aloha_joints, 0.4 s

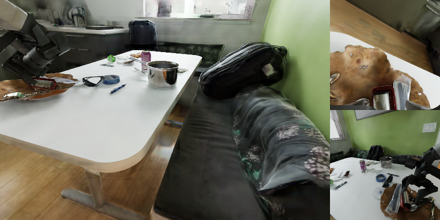R joints 23 116 75 -33 -64 -103, 335 292 84, -25 88 -42, 77 44 46, 74. Camera 190 -508 299, 68 55 -48, 65 -76 4
[0.409, 2.033, 1.314, -0.569, -1.119, -1.795, 1.00]

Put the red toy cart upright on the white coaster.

[0.434, 2.061, 1.311, -0.496, -1.102, -1.790, 1.00]
